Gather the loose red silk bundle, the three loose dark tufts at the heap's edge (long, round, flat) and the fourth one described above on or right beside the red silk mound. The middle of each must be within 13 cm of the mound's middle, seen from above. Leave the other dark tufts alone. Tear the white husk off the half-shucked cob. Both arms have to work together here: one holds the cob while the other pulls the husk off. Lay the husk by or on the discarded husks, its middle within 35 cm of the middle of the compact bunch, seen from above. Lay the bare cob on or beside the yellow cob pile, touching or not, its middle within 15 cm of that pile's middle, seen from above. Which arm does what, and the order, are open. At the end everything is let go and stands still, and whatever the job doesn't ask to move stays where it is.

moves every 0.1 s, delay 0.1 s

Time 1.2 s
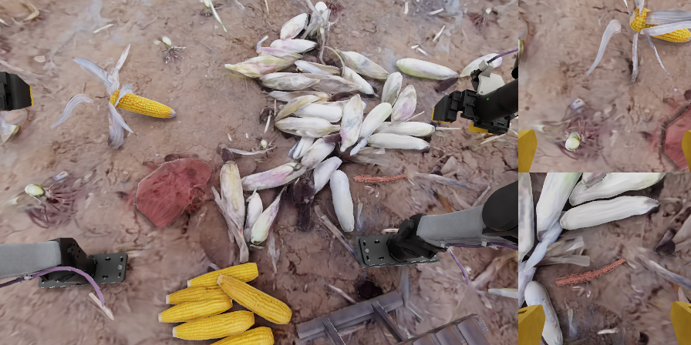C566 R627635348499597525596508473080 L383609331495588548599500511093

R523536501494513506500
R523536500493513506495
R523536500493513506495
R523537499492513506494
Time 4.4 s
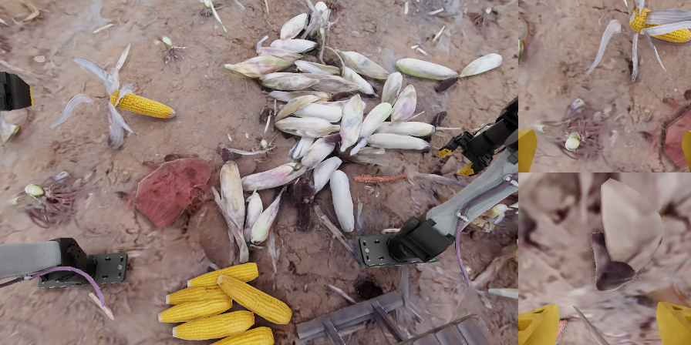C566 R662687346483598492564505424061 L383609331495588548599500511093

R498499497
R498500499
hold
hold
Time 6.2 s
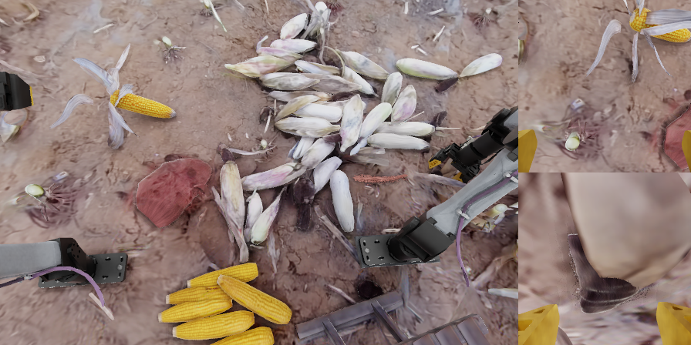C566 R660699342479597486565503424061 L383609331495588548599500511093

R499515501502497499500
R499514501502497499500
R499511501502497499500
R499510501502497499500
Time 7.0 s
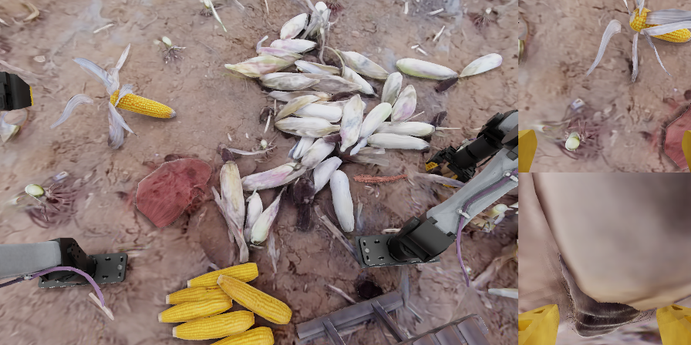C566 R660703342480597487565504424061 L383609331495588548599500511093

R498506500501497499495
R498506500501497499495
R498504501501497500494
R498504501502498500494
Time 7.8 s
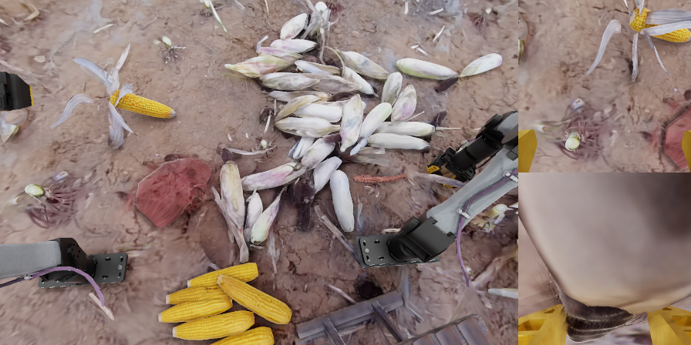C566 R661704341482597485567501426048 L383609331495588548599500511093

R496503505503500502494
R496503505503500502494
R496503505503500502494
R495503505503500502494
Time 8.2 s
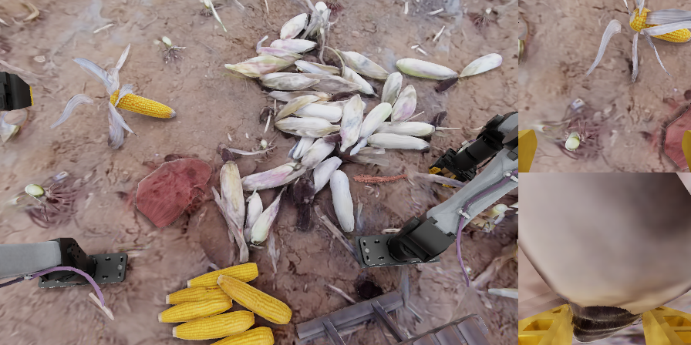C566 R661704341483597485567500426040 L383609331495588548599500511093

R495503505503500502494
R495503506503500502494
R494503506504500503494
R494503506504500503494
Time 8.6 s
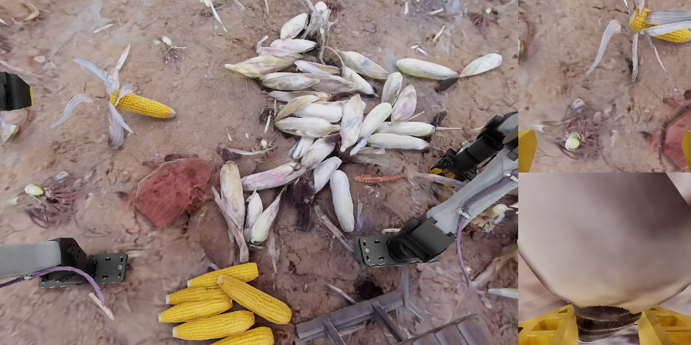C566 R661704340483597484567499426033 L383609331495588548599500511093

R494504506504500503494
R494503507504500503494
R493503507504500503495
R493503507504500503495
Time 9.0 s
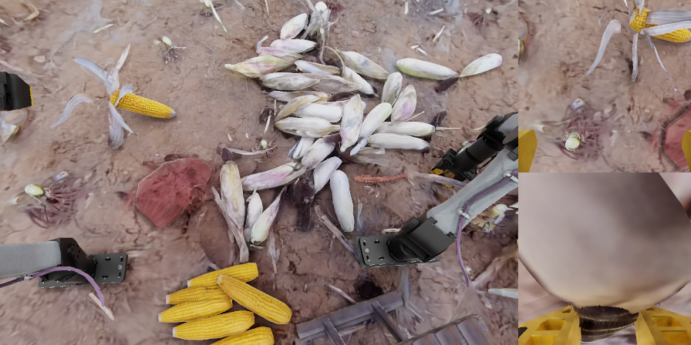C566 R662704340483597484567499426030 L383609331495588548599500511093

R493497507504500503507
R493491507504500503500
R489487513503500503500
R485484520503500503500
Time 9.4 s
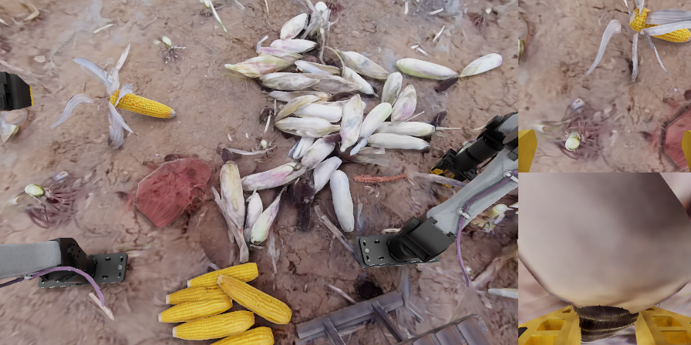C566 R661704340483597484567500426030 L383609331495588548599500511093

R486470523503500503500
R489455523503501502500
R496436519501503500500
R499420515501504499500
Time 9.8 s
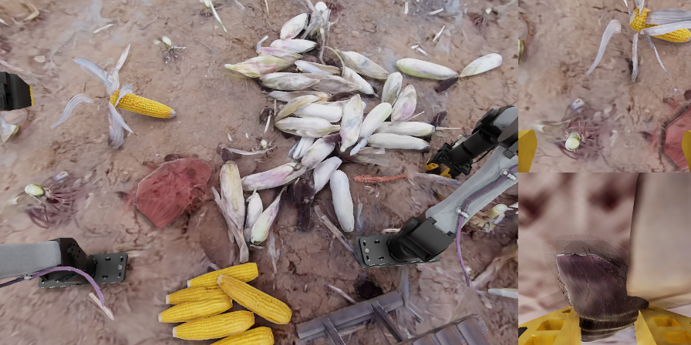C566 R657701345480597486569504428030 L383609331495588548599500511093

R498431510500503499500
R492434505499503500500
R486438500498503501500
R487450498497503502500
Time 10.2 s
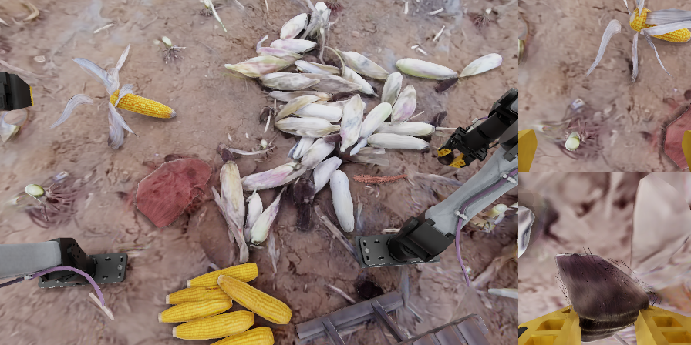C566 R658686350482598488569504428030 L383609331495588548599500511093

R491458500499503500500
R495467499500503500500
R495473499500503499500
R497474500500503499500
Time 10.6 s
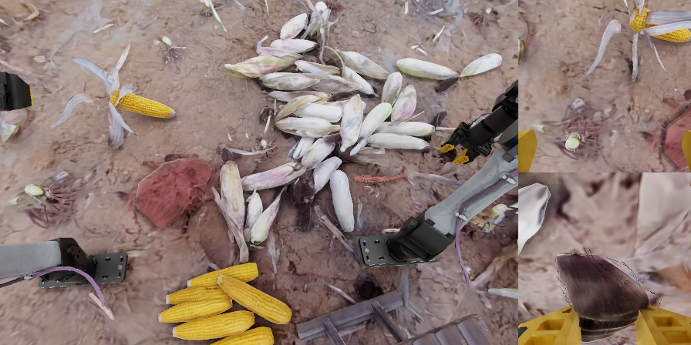C566 R656681349480597487569504427030 L383609331495588548599500511093

R498474501500503498500
R499477501
R498484500
R498493498
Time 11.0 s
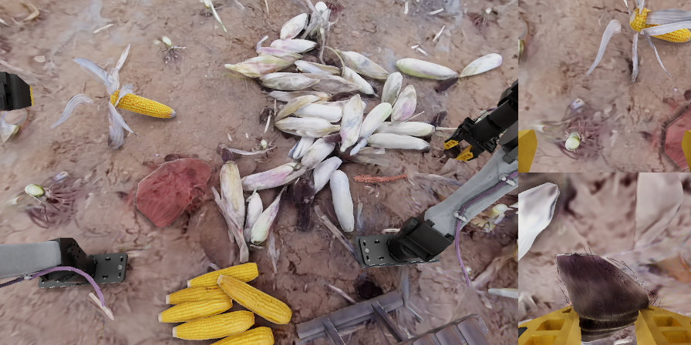C566 R656675350481598488567504426030 L383609331495588548599500511093

R499501497
R500503499
R501503500
R501503500
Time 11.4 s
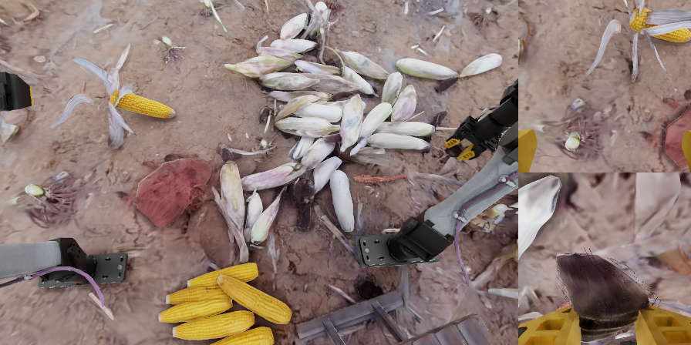C566 R655673349481597488567504425030 L383609331495588548599500511093

R501503500
R501503501
R501503501
R501503501
R501503501
R501503501
R486500502504494499500
R472497503508489497500
R470496503509488496500
R468487506514486494500
R470485511518485493500
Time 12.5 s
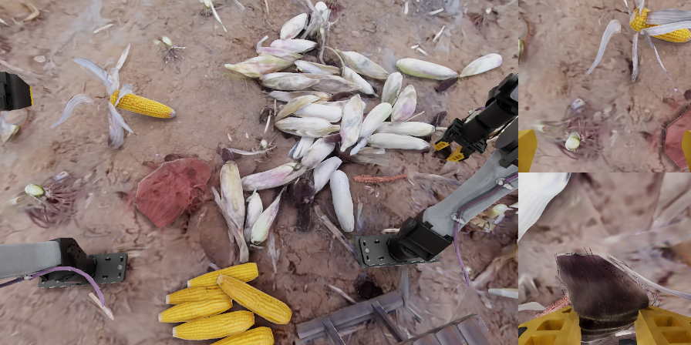C566 R647674349482598487573504431030 L383609331495588548599500511093

R472489508516486494500
R468490511516485495500
R467491512517484495500
R470492510515486495500
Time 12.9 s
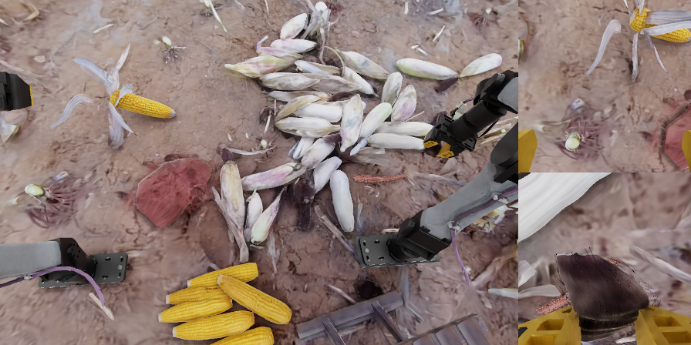C566 R636670349489599497582507443030 L383609331495588548599500511093

R468490510517485495500
R466489511518484494500
R470492509516485495500
R467490510517484495500
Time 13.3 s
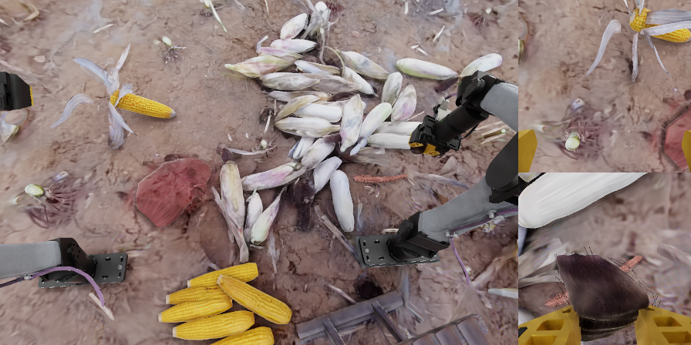C566 R623667350493600506590509457030 L383609331495588548599500511093

R466491511518484495500
R470493509516486496500
R468491510517486495500
R468491510518486495500
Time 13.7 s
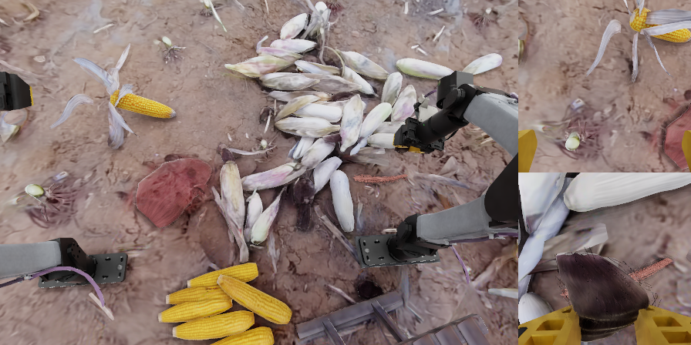C566 R611665349494599516596510473030 L383609331495588548599500511093

R471493509516487495500
R470491509517487494500
R469491510518487493500
R473493508517489494500
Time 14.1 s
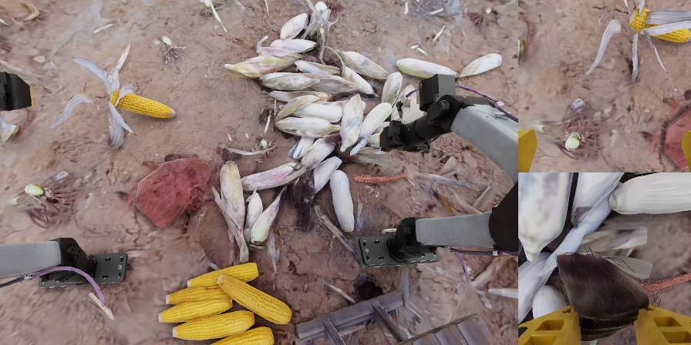C566 R599663349493596526599509491030 L383609331495588548599500511093

R472491509518490495500
R471491510519490495500
R473491510518491495500
R470491509516493498500
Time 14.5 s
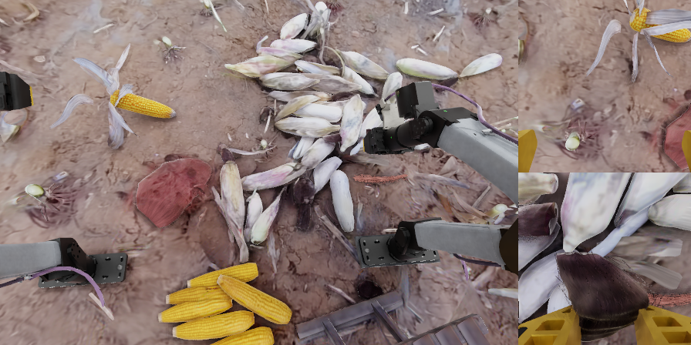C566 R586662347492594535599505509030 L383609331495588548599500511093

R469490510514496500500
R466490509512496501500
R463491507510497503500
R462491506509498504500
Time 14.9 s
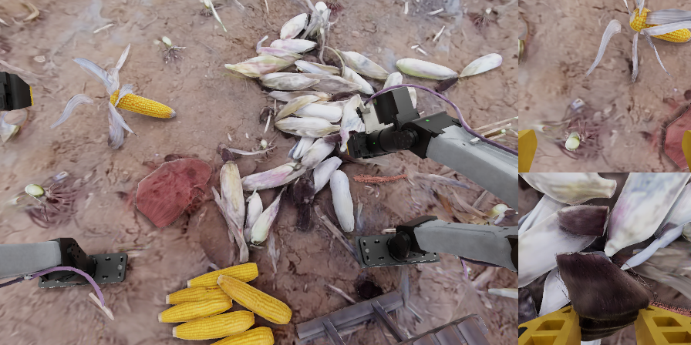C566 R575661345489591539598503521030 L383609331495588548599500511093

R460490507509498505500
R458490508509498505500
R456487510510499506500
R455486511510499507500
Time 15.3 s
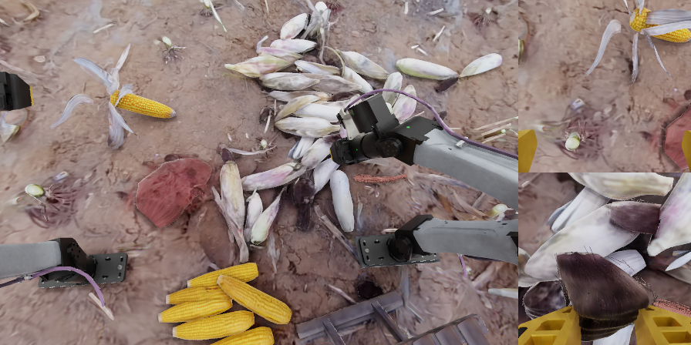C566 R562661341485591538596504528030 L383609331495588548599500511093

R454486510509499507500
R454487509509499507500
R454487508509498508500
R453488506509498508500
